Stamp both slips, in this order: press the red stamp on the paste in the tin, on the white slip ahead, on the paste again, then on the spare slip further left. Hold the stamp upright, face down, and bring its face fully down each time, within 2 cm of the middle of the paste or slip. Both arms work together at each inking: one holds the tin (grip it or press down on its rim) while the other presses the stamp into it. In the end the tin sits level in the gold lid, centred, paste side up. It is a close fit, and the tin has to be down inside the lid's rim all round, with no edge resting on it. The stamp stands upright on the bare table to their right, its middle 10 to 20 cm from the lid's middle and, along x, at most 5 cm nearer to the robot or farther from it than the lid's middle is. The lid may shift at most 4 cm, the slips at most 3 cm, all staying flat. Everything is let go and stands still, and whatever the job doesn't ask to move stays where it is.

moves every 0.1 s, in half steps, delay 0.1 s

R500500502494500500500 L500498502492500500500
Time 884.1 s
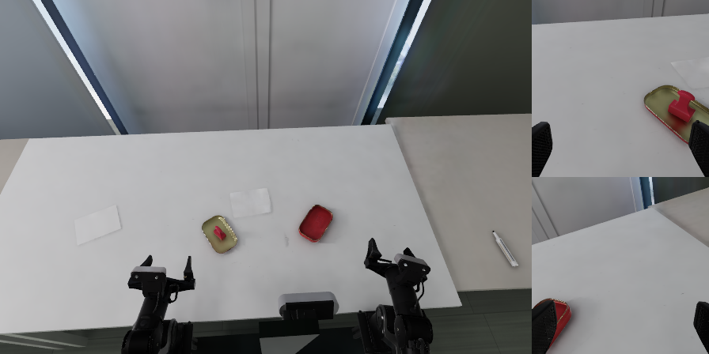C556 R589701325510531595596523482100 L437702318497537593600505501100

R502498504486500501500 L500496504486500499500
R503494510468502502500 L499486512468498496486
R505488516454504505500 L497476520454496495486
R506494532442506507500 L498478538440490491480
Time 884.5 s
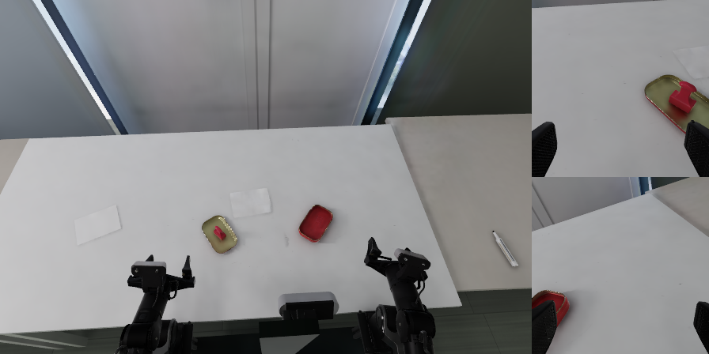C556 R589701326510545589595522478100 L437702319497552586600504501087

R508500542433508510500 L497486550433484486486
R485516559429510514500 L513502561433474480482
R460528570427510516500 L528514568437466476488
R426540570435512512500 L552528573445454477483
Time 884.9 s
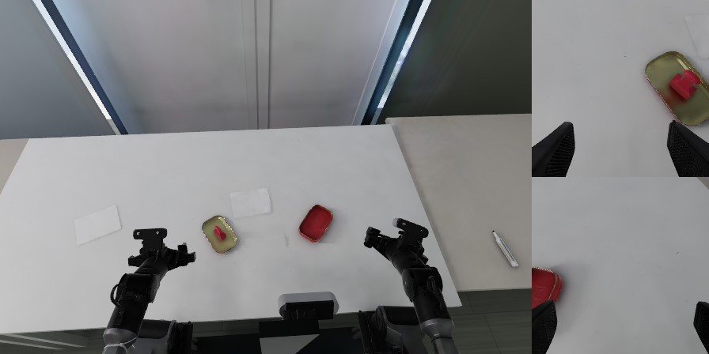C556 R588701333507574567593519468100 L438701326496578563600498510065

R404548567443514509500 L568538574451444481488
R387554556458516500500 L584548575465432490490
R381558545468518492500 L594558573474426501495
R378560535483520485500 L590558569491426510500
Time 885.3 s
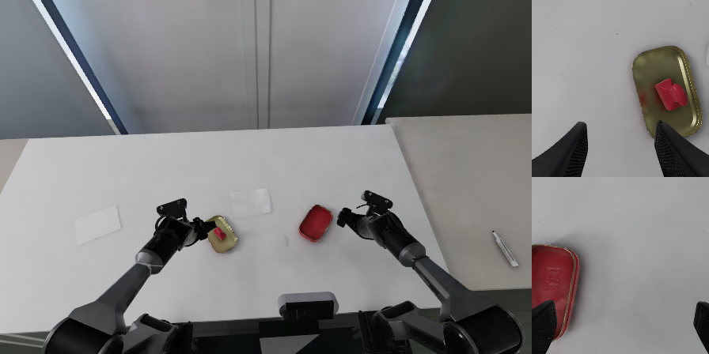C556 R568711344508593537589510456100 L452710340486594533589498545047

R378560529493522482500 L581556563503430514500
R388558524503522480500 L558542545509448515500
R401554520509520478500 L536528532509462513500
R431540514509516482500 L517512517506480508500
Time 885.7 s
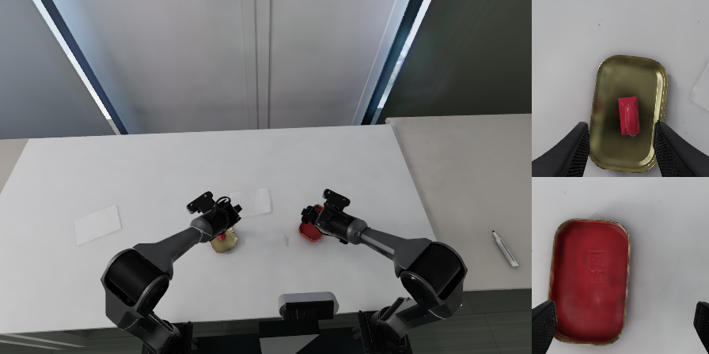C556 R547722349520592534585500448100 L463718349470591528571502570047

R455526511509512486500 L506502508502490506500
R481510509505508490500
R498502506502504492500
R504498504502502494500
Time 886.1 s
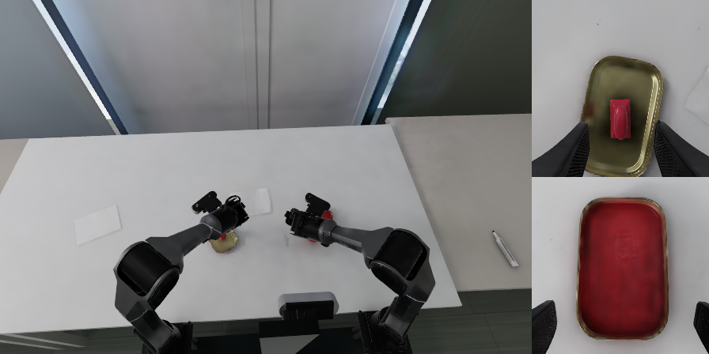C556 R541725349525590535583498444100 L464719350468591527568503573047

R506498504
R506498504
R506498502
R504498502
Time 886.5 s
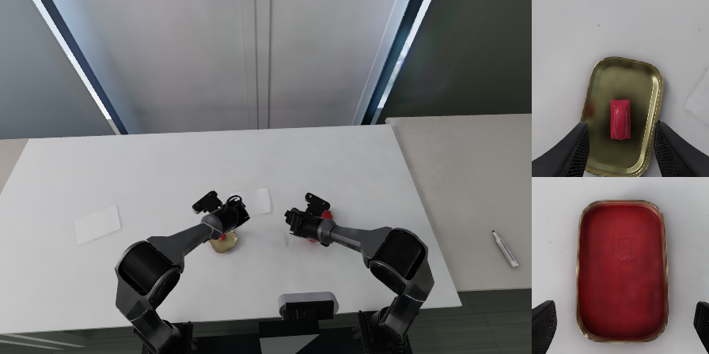C556 R541725350527590535582497443100 L464719350467590527568503573047

hold
hold
hold
hold
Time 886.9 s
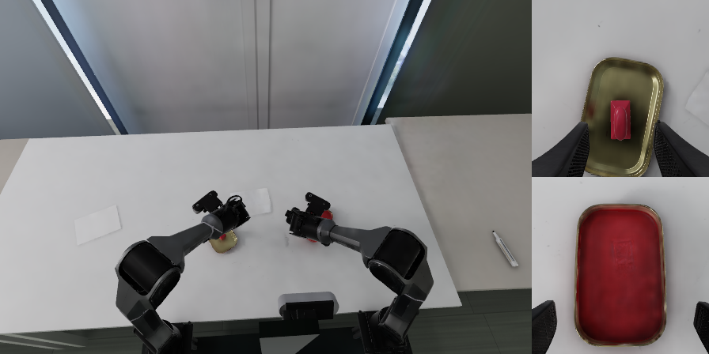C556 R541725350528589536582497443100 L464719350466590527568503573047

R500510502 L498510502500500500493
R500520502 L494520506500500500493
R498538504502500500500 L492538508502500498487
R496554506504498500500 L489552509502500498490
R498552504 L490550505500500498495
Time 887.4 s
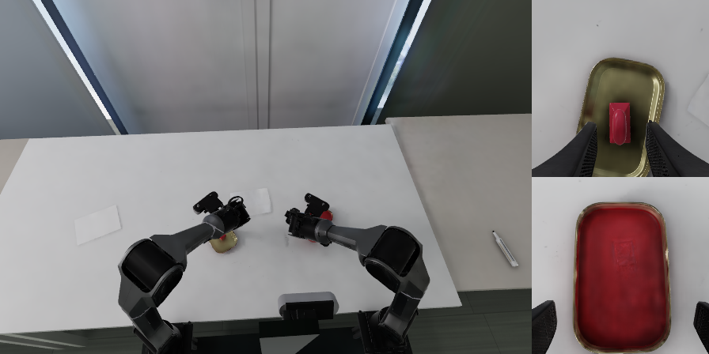C556 R541729351529588537582497443100 L463723351466590527568503573031

R498542500 L492540504
R498524498 L494524502
R498514496 L494514500
R500508496 L494508498
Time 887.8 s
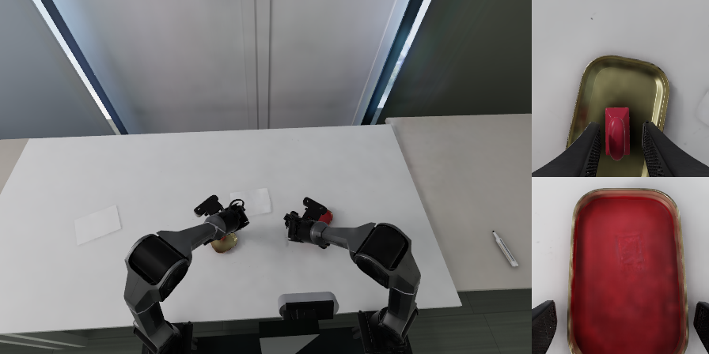C556 R541734352529588538582497443100 L463727351467590528568503573031

R502508494 L494508498
R502508494 L494508498
R502506494 L494506498
R500504496 L496504498
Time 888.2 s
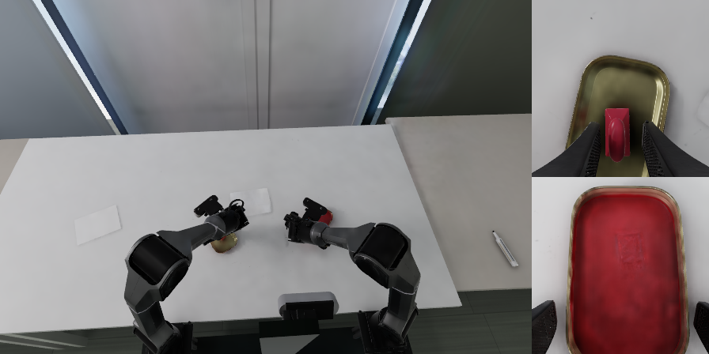C556 R541734351529588538582497443100 L463728351467590528568503573031

L498502498
hold
hold
hold
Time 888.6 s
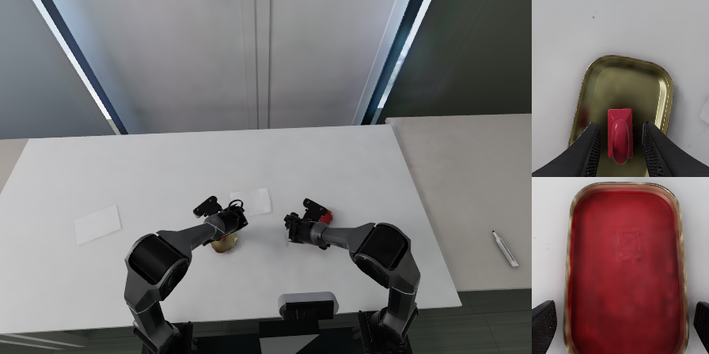C556 R541735351529588537582497443100 L462728351467590527568503573031

R500500500500500500466 L500500500500498500469
R500500500500500500466 L500500500500498500469
R500500500500500500481 L500500500500500500484
R500500500500500500485 L500500500500500500490
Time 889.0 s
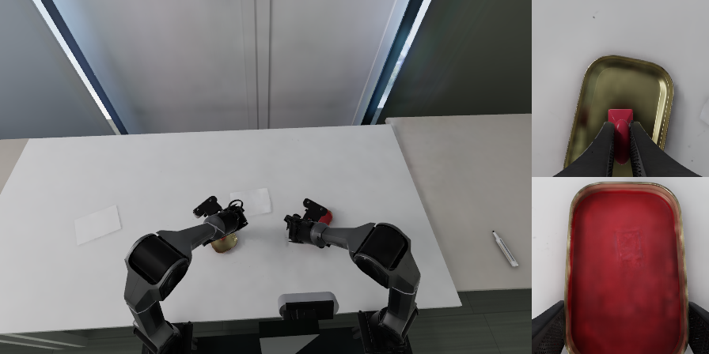C556 R541735351529588537582497443081 L462728351467590527568503573011

R500500500500500500485 L500500500500500500490
R500500500500500500485 L500500500500500500490
R500488500 L500488500
R500476500 L500474500
R496460500500484500490 L504442500500508500490
R492448500500468500490 L508410500500514500490
R488458501500448498490 L520420499500536498490
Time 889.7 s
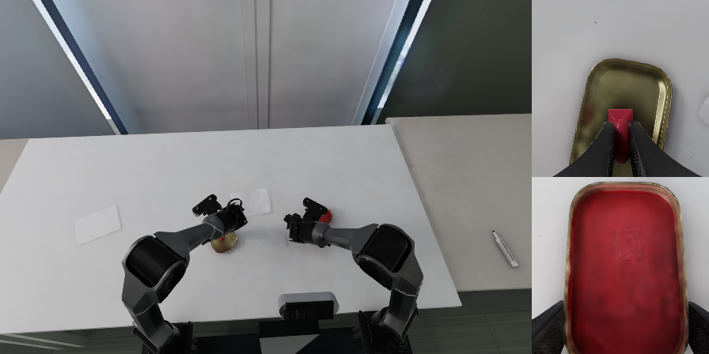C556 R541731351526588539586497449081 L462722351467590528570503571011

R482476501500434500490 L530446496500556498490
R476488501500426500490 L538472494500570500490
R476490505502424502490 L544486495500576498490
R476488507504424502490 L548490495500578498490
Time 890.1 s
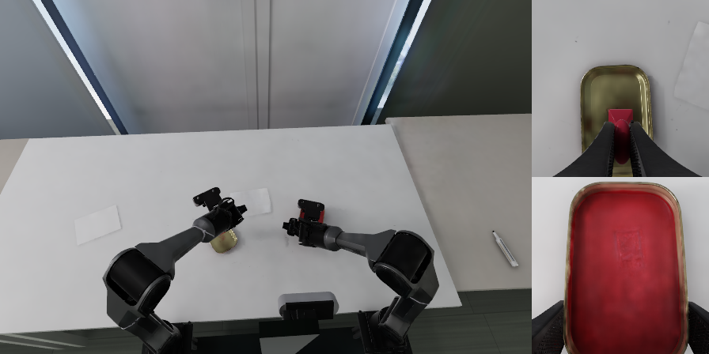C556 R538730350510590543599496485081 L466716351477590536589505544011

R476488507504422502490 L550490495500578496490
R474486507504422502490 L548488495500578496490
R472486504504422504490 L548486495502578496490
R472486504504424504490 L546486497502578496490
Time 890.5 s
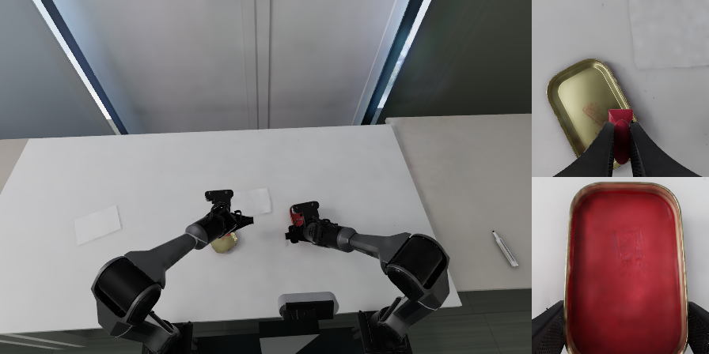C556 R536730350491590542596496529081 L473715349495591540600505502011

R476486503504436504490 L544486496502578496490
R478484507506448506490 L534486498502552494490
R480484507506452506490 L534486498502552494490
R481482511508460506490 L524488499504534494490
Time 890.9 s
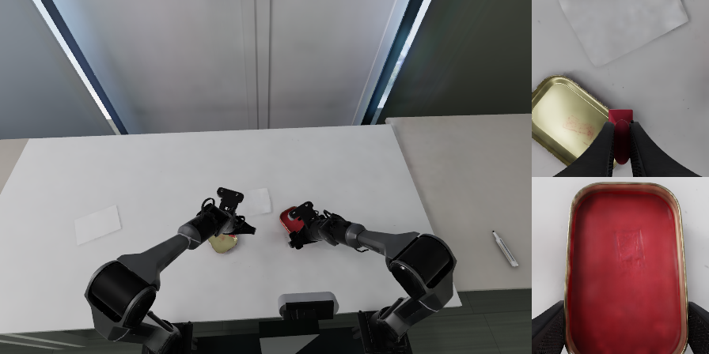C556 R533730349477591534581499559081 L478715348510592537594503467011

R479482511508450506490 L530486500504546494490
R477484511506440506490 L536484498504556494490
R473484509506428506490 L544482496504570494490
R469484508506424506490 L548480499504576494490
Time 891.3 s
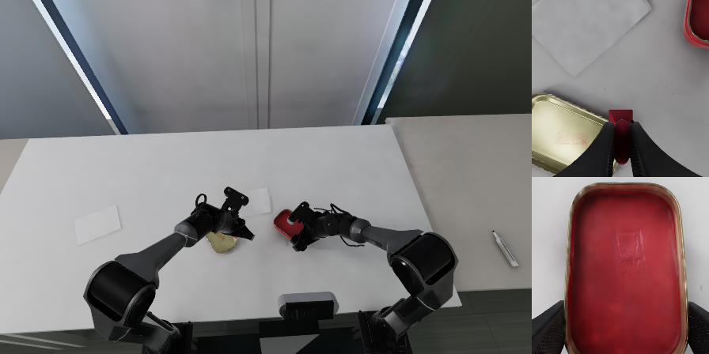C556 R531730349465590525558501581081 L482714346522592532580502440011

R472486506504424506490 L548482499502576494490
R474488505504426504490 L546484497500576496490
R476488505502426504490 L544486495500578496490
R480508503502444506490 L542486494500572496490
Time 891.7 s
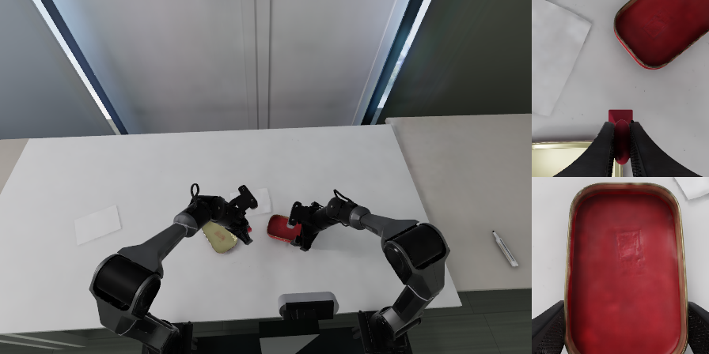C556 R527729349456589508520501598081 L488713346535592519548500412011

R486530503502462504490 L538486494500566496490
R492534506502480504490 L530488494500548496490
R493524510502492504490 L524488495500534494490
R493508512 L516490499500518494490
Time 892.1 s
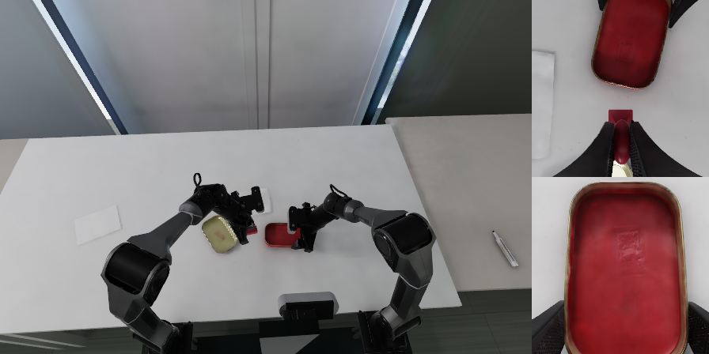C556 R525734349454589500502501600082 L492713345540592508519500402011

R497506510 L512490501500508494490
R500504508 L512490501
R500504508 L510490503
R500504508 L510490503
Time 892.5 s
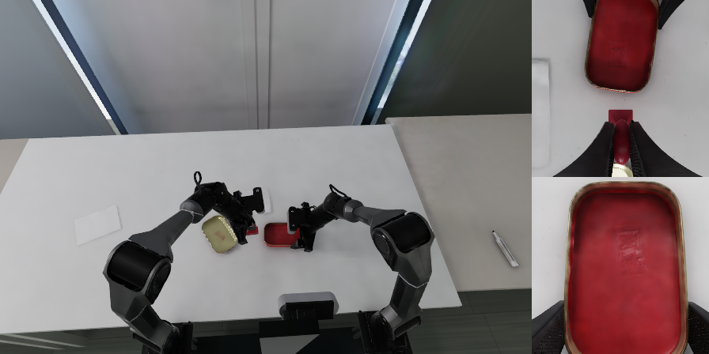C556 R525735349454589501501500600081 L492713345540591506516500401011

R500504508 L510490501
R500504508 L508492500
R500504506 L506496500
R502504504 L504496500
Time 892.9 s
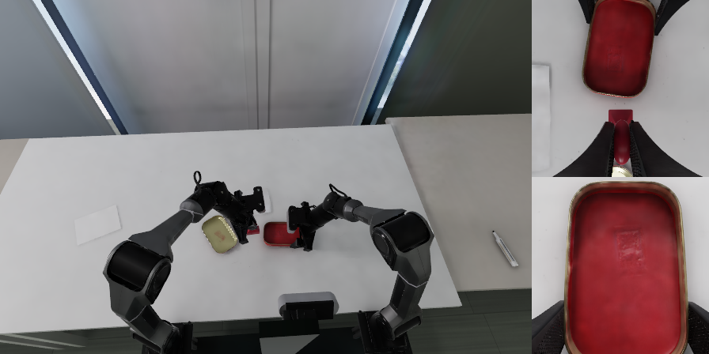C556 R524735350453588501502500600081 L494712345542591506516499401011

R502504502
R502504500
R502504500
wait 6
L512500503
L524500505
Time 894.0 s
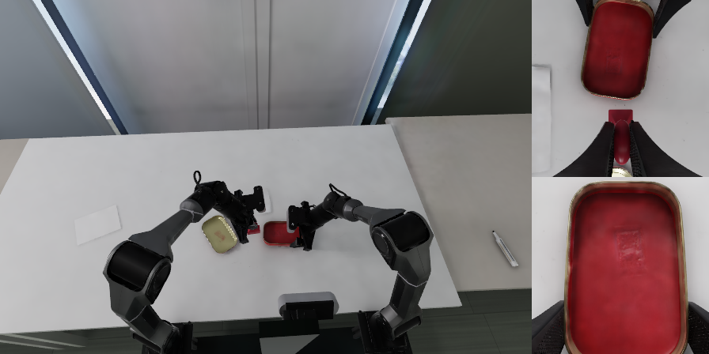C556 R524735350453588501502500600081 L494711345542590506516500401011

L557500511
L587502515
L605516518
L609530518
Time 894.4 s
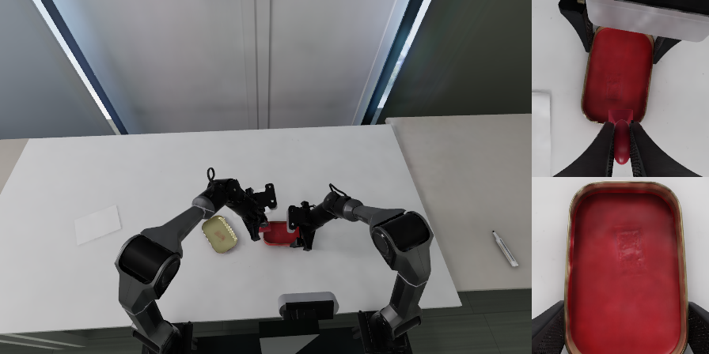C556 R524735350453588501502500600081 L504711347543590505515498401011

L579556517
L547572513
L518566509
L506554506
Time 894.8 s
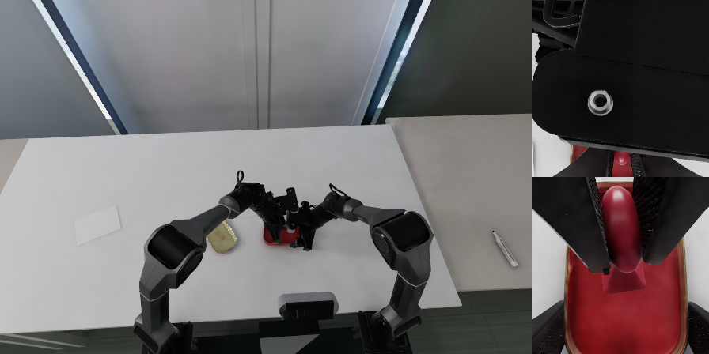C556 R524735350453588501502500600081 L517722348542591505515498401011

L500542502
L498536498
L498524498
L498514498
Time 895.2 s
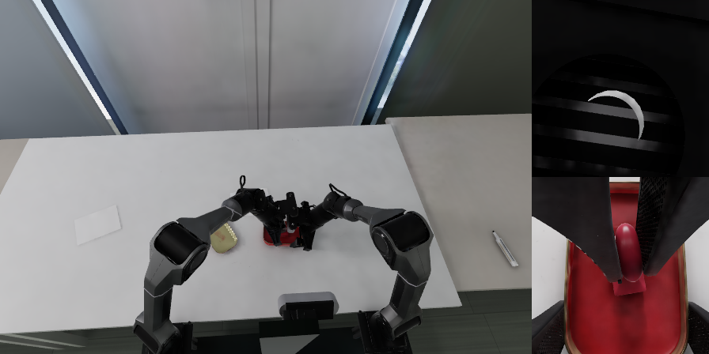C556 R524735350453588501502500600081 L517726349542590506516499401011

L496514496
L496514496
L496512496
L496514496
L496512496
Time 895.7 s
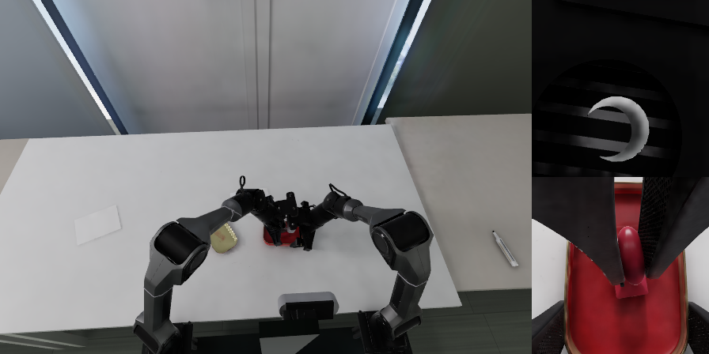C556 R524735350453588501501499600081 L517726349543590506516499401011

L496512496
L496510496
L496510496
L496510496
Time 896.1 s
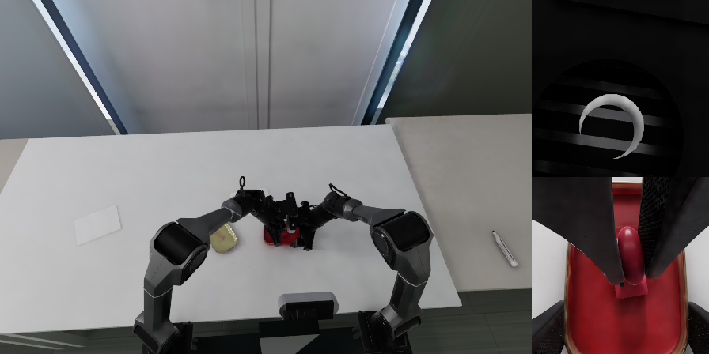C556 R524735350453588501501499600081 L517726349543590507516500401011

L496510496
L496510496
L496510496
L496510496
L496510496
L496510496
L496510496
L494496496
L494484496
L488448495
L484412495
L467392524
L453386555502496498490
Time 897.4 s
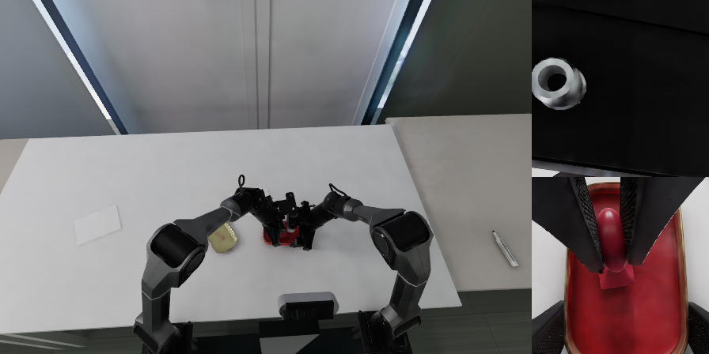C556 R524735350453588502503500600081 L515720348541591504514498401011

L429426590504492498490
L414464609504492500490
L409492619504494500490
L407504619502496500490
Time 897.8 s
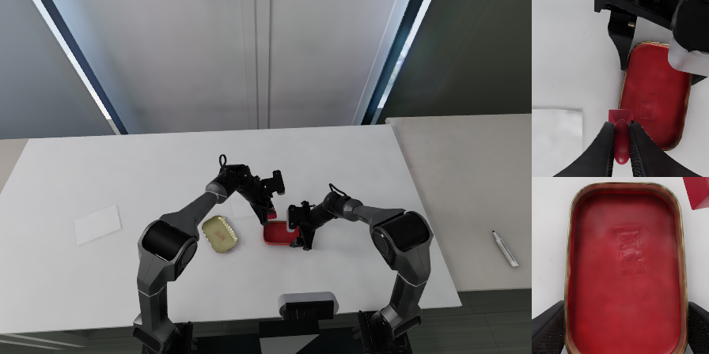C556 R524735350453588502503500600081 L503714364541591507520498402011

L414512611502496498490
L420518604502496498490
L454534564
L484550527
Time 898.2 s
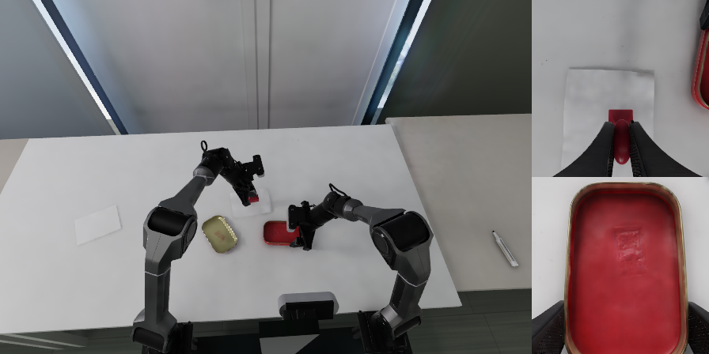C556 R524735350453588502503500600081 L489722381540591507523498403011

L504542506
L510530501
L508516500
L508518500
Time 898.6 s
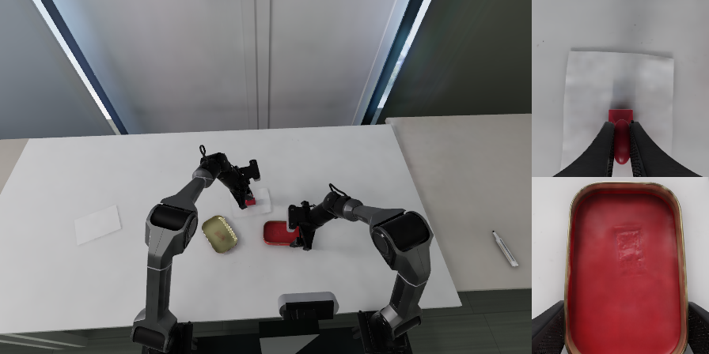C556 R524735350453588502503500600081 L489728380541591508522498402011

L506516500
L504514500
L504514498
L502514498
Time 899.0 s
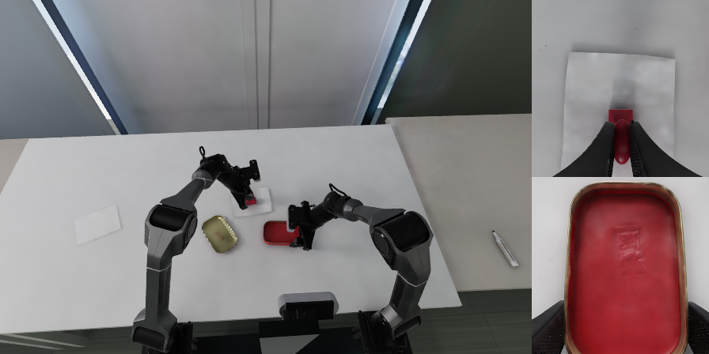C556 R524735350453588502503500600081 L489728381542590509522499402011

L502514498
L502514498
L502514498
L502514498
L502514498
L502514498
L502514498
L502514498
L502514498
L502504498
L502494498
L502466498
L502438496
L524416471
L547398447502504500490
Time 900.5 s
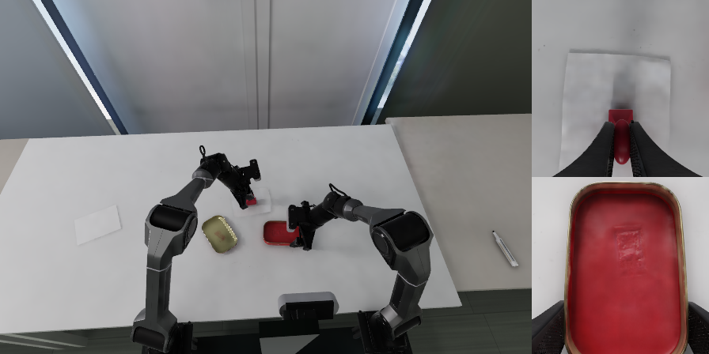C556 R524735350453588502503500600081 L490727380541591507523497403011

L573406418504506498490
L586428397502508498490
L589446387502506500490
L590452391504504500490
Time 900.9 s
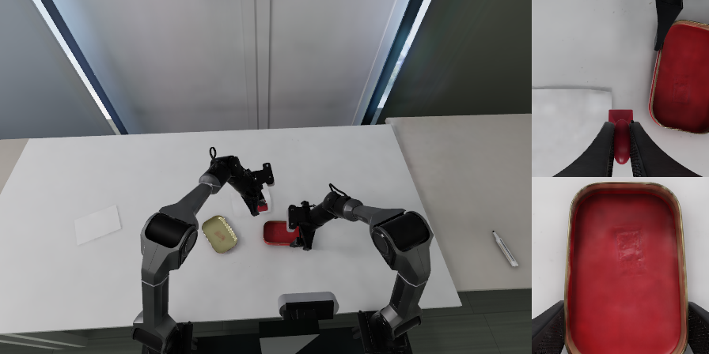C556 R524735350453588502503500600081 L504715362541591504517496402011

L579480412504502498490
L570508432506502498490
L546540467506500498490
L528554494506498496490
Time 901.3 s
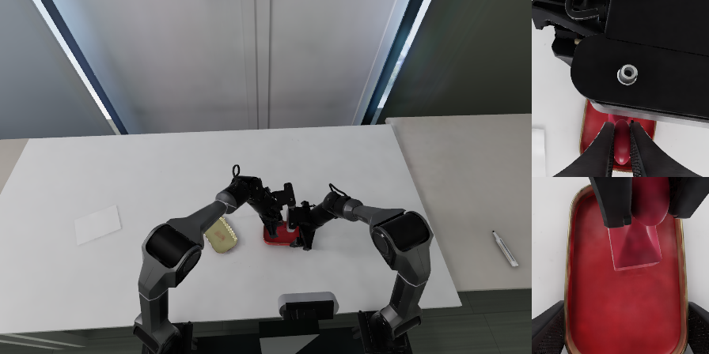C556 R524735350453588502503500600081 L515718348540592503514497401011

L514548507504496496490
L508536508
L506520508
L504516506
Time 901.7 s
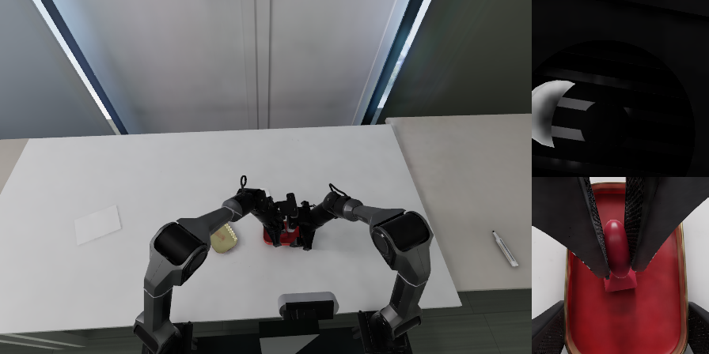C556 R524735350453588502503500600081 L517726348541591505516499401011

L500514502
L498514500
L496514500
L496512498
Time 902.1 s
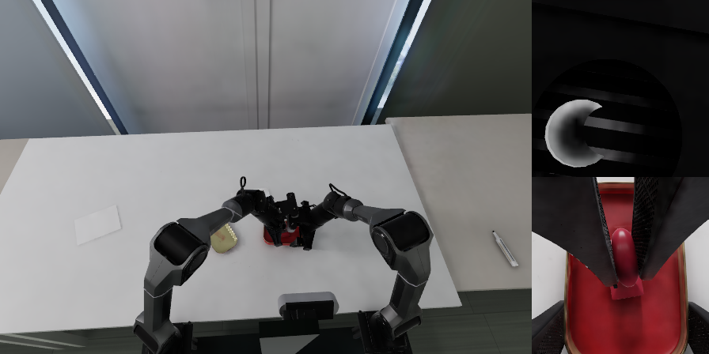C556 R524735350453588502502499600081 L518726349543590507516500401011

L494512498
L494512498
L496512498
L496512498
L494498498
L492484498
L486448497
L482410497
L454386503500494500490
L427374516504486496490
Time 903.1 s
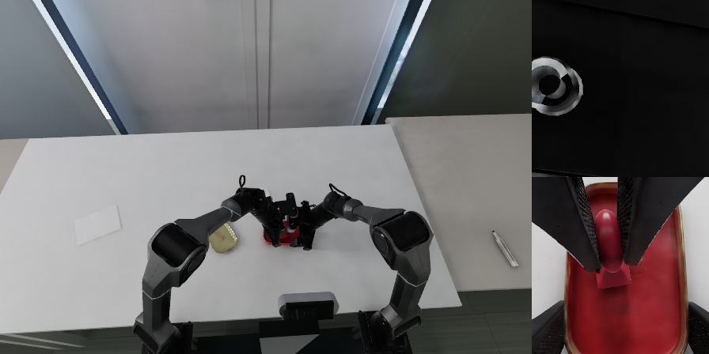C556 R524735350453588502502499600081 L514720347540592503516497401011

L390408526506476496490
L364448526506468498490
R500486498 L350476524504466500490
R500474498 L350482526504466500490
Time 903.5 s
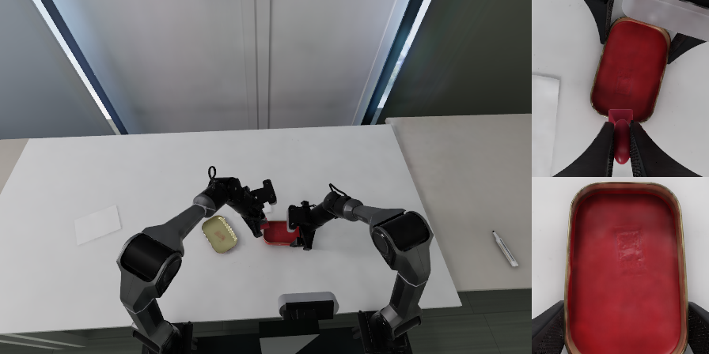C556 R524735350453588502503499600081 L494713350539592509531497405011

R490440497500506500490 L354478530506466498490
R480406499502510502490 L356476530508466496490
R440402505506530502490 L356478530508466496490
R399406512512550505490 L354478530508466496490
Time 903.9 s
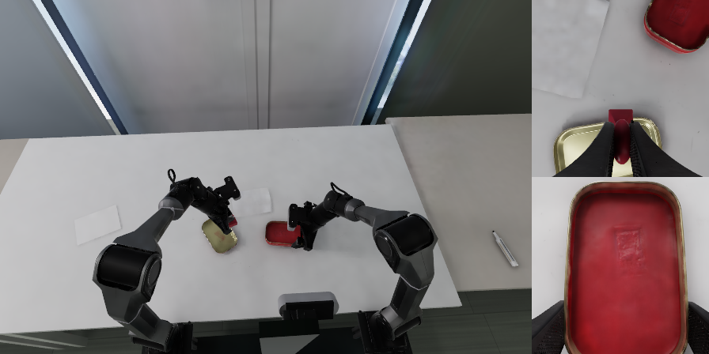C556 R524730348457590501513505599081 L469713353535592516549497413011

R375422517514566507490 L354480530508466496490
R373432523516572507490 L354480528508466496490
R404436527517550511490 L407478519508478498490
R408442525515548511490 L407480517506478498490
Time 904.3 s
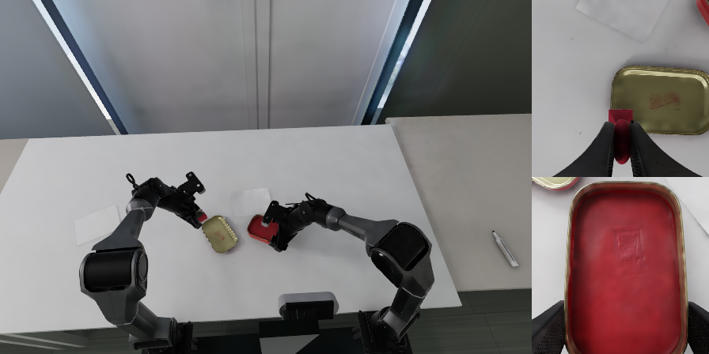C556 R508726347465592516547503588081 L445713358531591526566499425011

R429446524515532511490 L443482513504486498490
R411444523515542511490 L413484517504480498490
R423442520515528511490 L437482516504486498490
R415440519513538513490 L411480521504480498490
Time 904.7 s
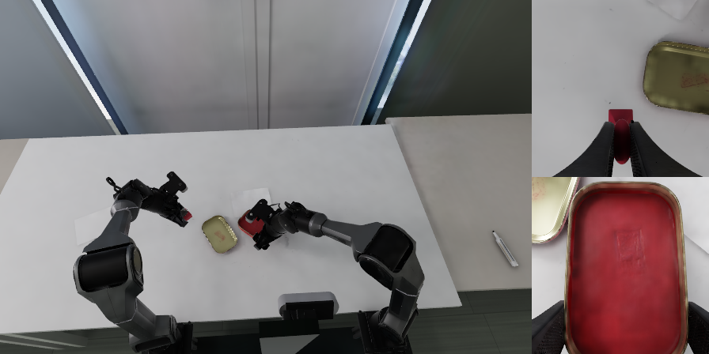C556 R499726348472592526567499575081 L433715359529591528573499431011

R407440511514542509490 L386480526504474498490
R419442513511540511490 L360482528504470498490
R433442508511528511490 L350484528506468500490
R456444507511512511490 L348484527506468500490
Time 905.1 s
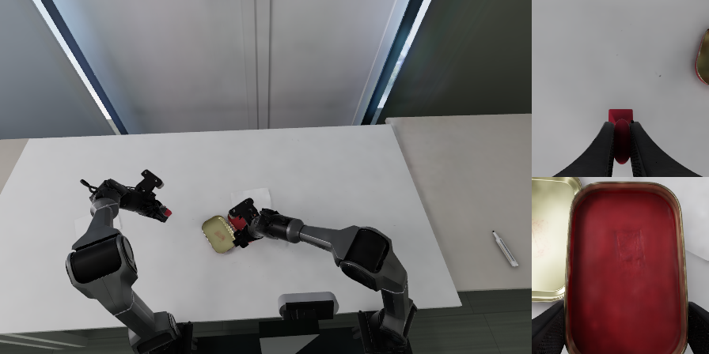C556 R490725348480592534582497557081 L413716362524591533583498444011

R469446508510504509490 L350482526504466500490
R473446509509498511490 L348482525504466500490
R474446507509494511490 L348482523504466500490
R474446507509494511490 L357484520502468502490
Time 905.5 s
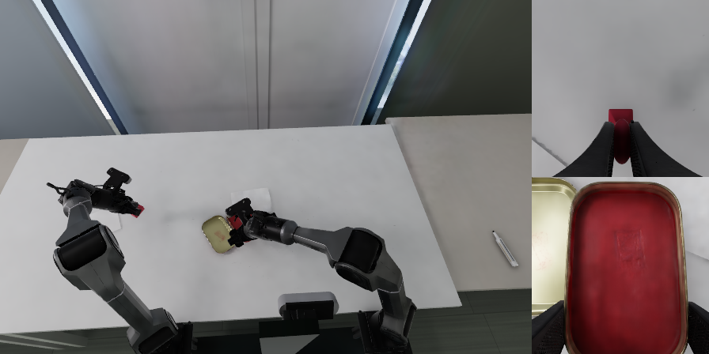C556 R489725349482592535584496554081 L388717367518591538592498461011

R474446507509494511490 L367482516502470502490
R480452507507494510490 L401480512502478502490
R486464503506496506490 L429478508502484500490
R492478502504496504490 L464476504502492502490
